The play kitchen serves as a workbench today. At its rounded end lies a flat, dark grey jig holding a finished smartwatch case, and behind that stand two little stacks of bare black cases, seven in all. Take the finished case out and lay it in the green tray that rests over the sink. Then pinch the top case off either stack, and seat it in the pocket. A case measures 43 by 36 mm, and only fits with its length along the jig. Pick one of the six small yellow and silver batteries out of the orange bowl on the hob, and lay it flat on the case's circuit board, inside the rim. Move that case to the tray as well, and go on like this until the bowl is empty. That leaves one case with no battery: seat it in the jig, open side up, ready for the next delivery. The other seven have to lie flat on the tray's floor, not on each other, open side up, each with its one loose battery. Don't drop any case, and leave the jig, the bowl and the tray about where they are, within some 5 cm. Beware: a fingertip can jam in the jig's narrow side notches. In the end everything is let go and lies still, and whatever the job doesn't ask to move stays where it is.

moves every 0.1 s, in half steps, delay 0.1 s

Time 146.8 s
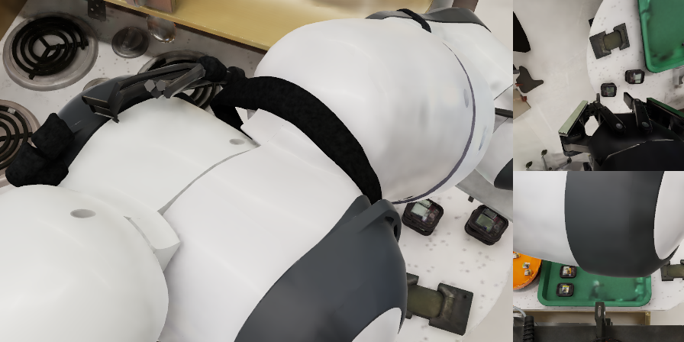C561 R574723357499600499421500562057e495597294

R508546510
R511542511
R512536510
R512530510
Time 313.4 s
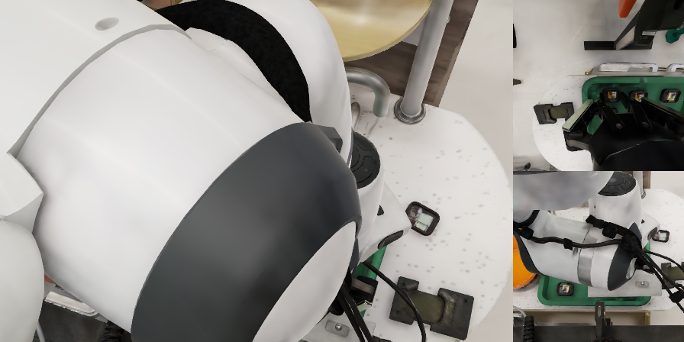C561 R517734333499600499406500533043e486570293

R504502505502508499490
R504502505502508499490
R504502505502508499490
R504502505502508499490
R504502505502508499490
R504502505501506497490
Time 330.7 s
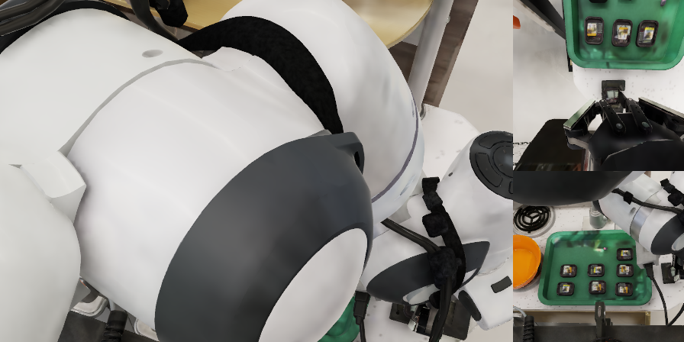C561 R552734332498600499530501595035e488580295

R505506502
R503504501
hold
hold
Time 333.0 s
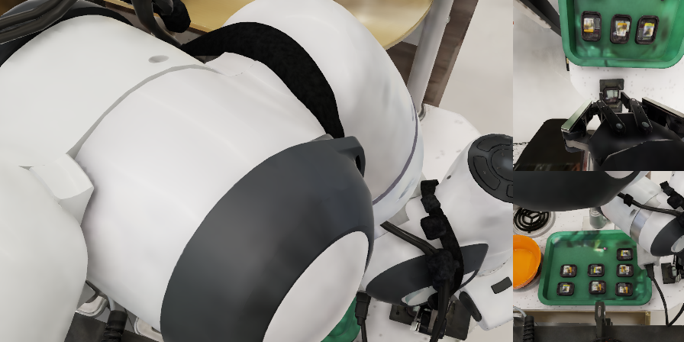C561 R553734332499600500530500595045e488581295

R489456489
R489448489
R486430491498472501540
R484416491496444501540
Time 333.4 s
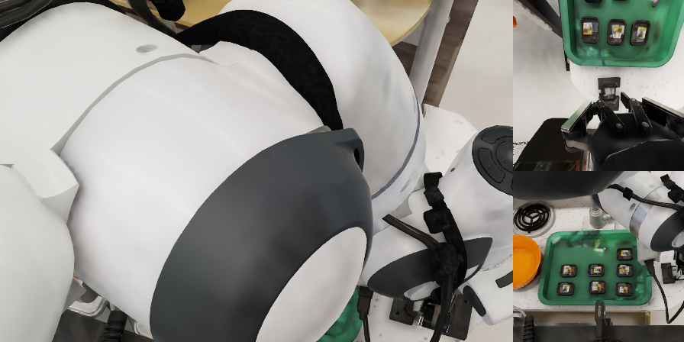C561 R554728334500600502524498597052e487575294

R477412492496414500539
R473412491494396500531
R469416493494386502522
R467422493493382503513
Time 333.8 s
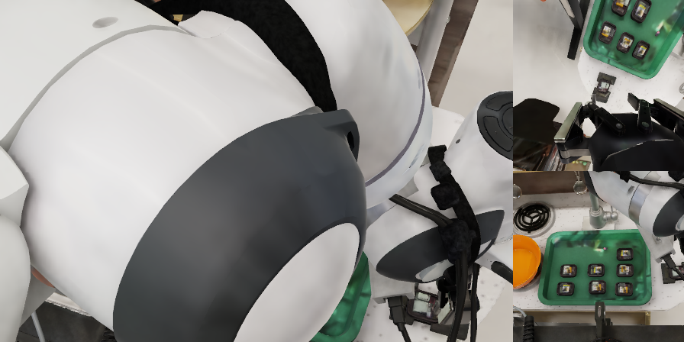C561 R553717336502600502482498598083e486568291

R468424495494378502500
R469426497494378502500
R467426502494386502500
R467424502494396502500
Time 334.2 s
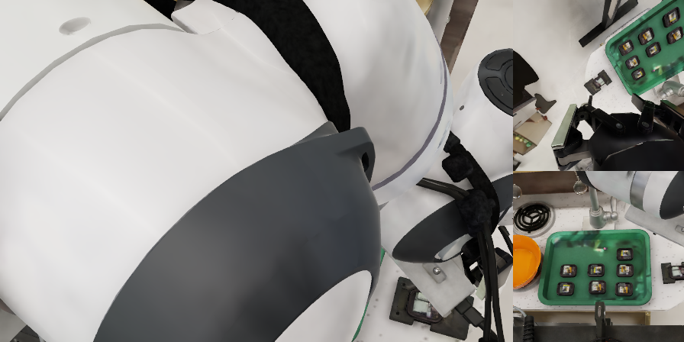C561 R550707338501600502429499570087e486560285

R470434501494430502500
R473444496494458500500
R480466488494480500500
R485482482494490500500
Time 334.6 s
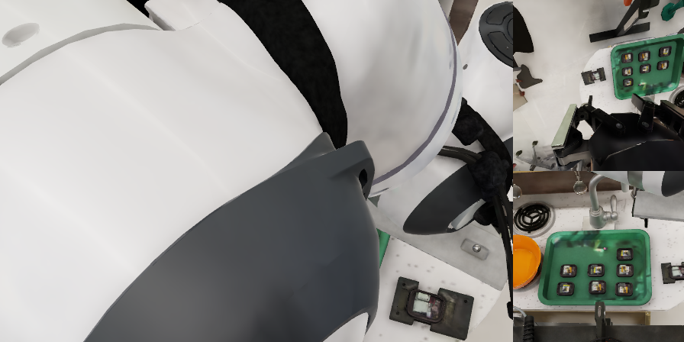C561 R547698341500600503412499547087e485555281

R488494479492494501500
R490500480492496501500
R493500481494496500500
R494498483494498500500
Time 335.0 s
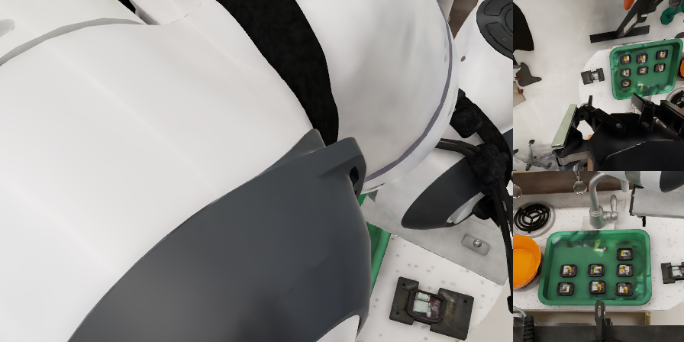C561 R546698341500600502411499545087e484554280

R496498484
R496496489
R498496494
R499496498
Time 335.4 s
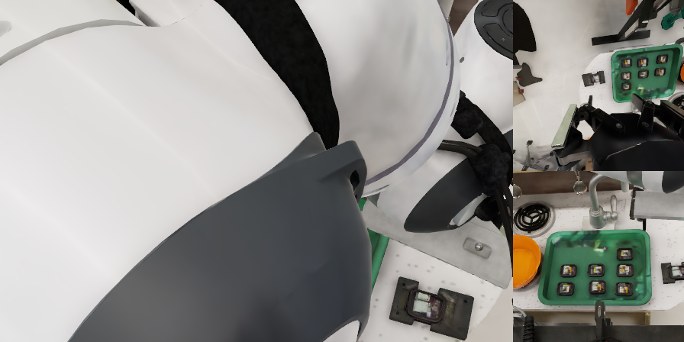C561 R546698339499600500410500544087e484553280

hold
hold
hold
hold
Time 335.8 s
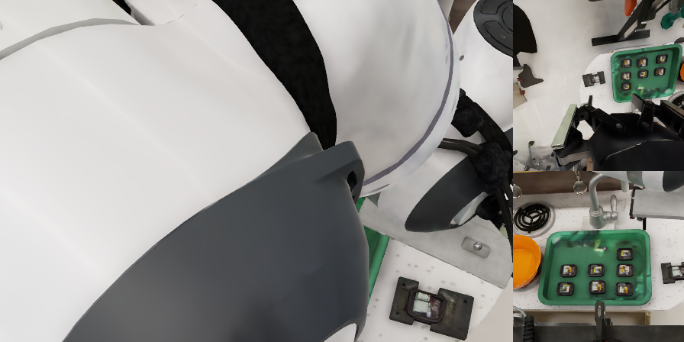C561 R546697339499600500411500545087e484553280

hold
hold
hold
hold
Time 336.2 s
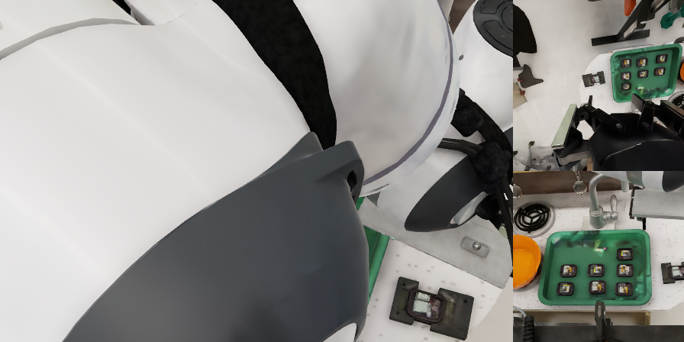C561 R546697339499600500411500545087e484553280

hold
hold
hold
hold
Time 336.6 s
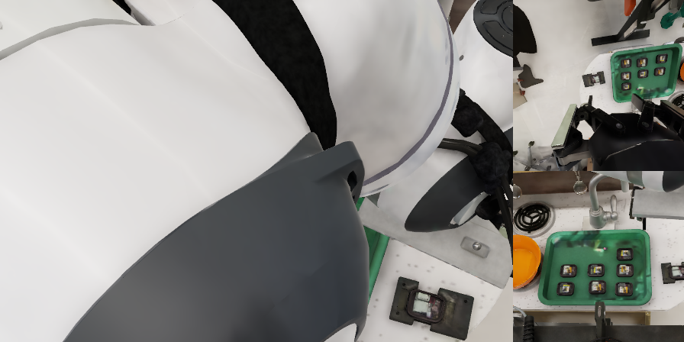C561 R546697339499600500411500546087e484553280

hold
hold
hold
hold
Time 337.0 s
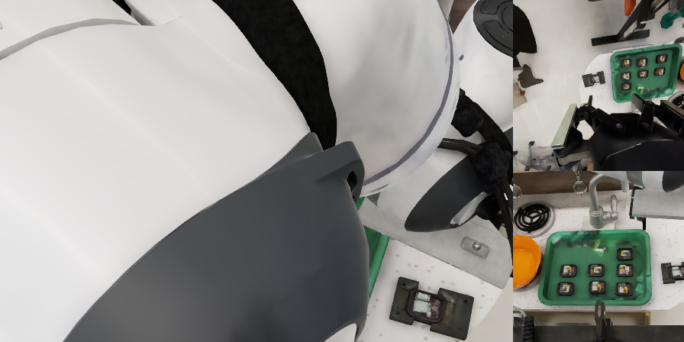C561 R546697339499600500411500545087e484553280

done
